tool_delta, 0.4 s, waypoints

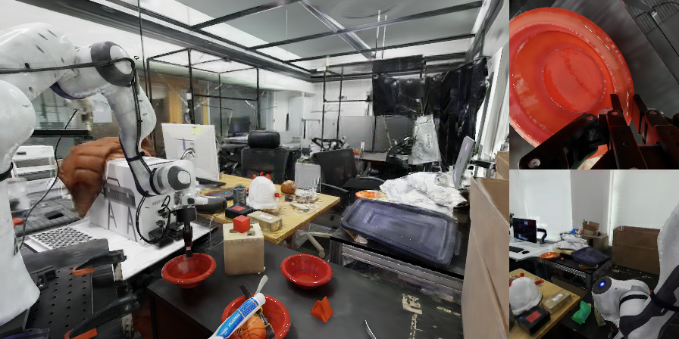R -246 483 828, 10 92 -38, -25 39 89, 16. Camera 551, 0 20 98, 100 1 0

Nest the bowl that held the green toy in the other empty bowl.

R495404410501489476484
